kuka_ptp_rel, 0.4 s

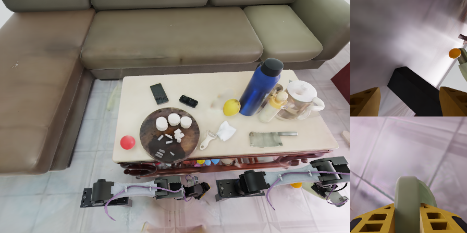R joints -87 167 101 11 21 67, -32 -872 242, -34 -55 -77, -41 82 -41, 16. L joints -86 206 122 47 -3 -113, 47 -217 71, 11 -79 -61, 43 -51 74, 55. Camera -107 -3 1290, 53 -3 -85, -6 -100 0

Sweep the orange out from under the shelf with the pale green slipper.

R: PTP_REL {A1 -0.18, A2 -0.46, A3 -0.75, A4 0.05, A5 -0.10, A6 0.28}
R: GRIP(0.0)
L: GRIP(55.5)
